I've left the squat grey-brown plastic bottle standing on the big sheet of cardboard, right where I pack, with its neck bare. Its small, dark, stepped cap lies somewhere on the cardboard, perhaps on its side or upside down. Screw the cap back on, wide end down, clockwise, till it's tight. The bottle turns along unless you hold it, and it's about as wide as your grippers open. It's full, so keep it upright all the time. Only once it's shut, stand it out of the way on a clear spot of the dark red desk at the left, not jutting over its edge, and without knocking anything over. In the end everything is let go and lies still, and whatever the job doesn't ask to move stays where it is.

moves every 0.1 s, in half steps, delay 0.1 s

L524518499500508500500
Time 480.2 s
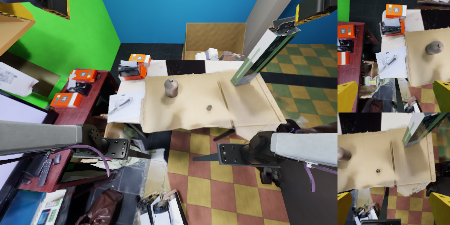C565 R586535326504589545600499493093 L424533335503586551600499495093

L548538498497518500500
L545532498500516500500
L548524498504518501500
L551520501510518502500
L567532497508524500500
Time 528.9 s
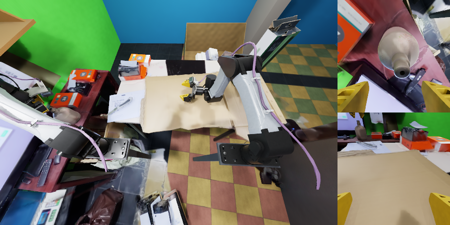C565 R516644361403514519519501598093 L325625321502600500572499431064

L501468501
L500472503
L500482503
L500494503
hold
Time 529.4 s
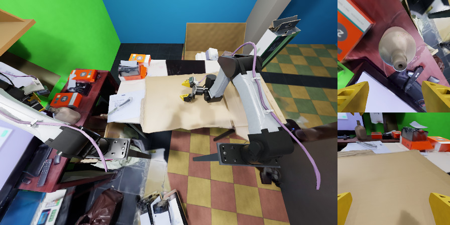C565 R516644361403514518519501598093 L325620321502600500572499431064

L501506501
L501506501
L501506501
L501506501
L501506501
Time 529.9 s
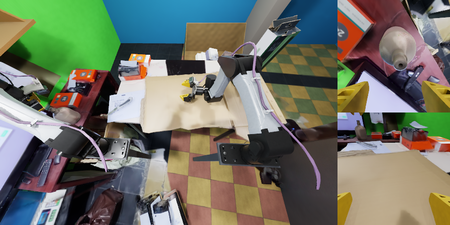C565 R516644361403514518519501598093 L325620321501600500572499431064

L501506501
L501506501
L500504500
L500504500
L500506500
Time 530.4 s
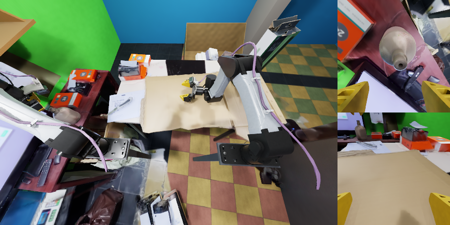C565 R516644361403514518519501598093 L325620321501600500572499431064

L500504500
L500504500
L500504500
L500504500
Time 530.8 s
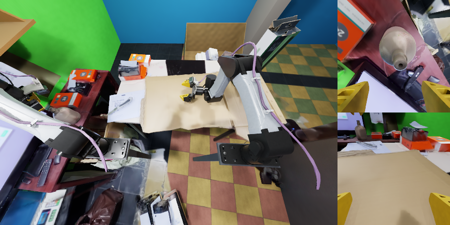C565 R516644361403514518519501598093 L325620321501600500572499431064

L500504500
L500504500
L500504500
L500504500
L500504500
done
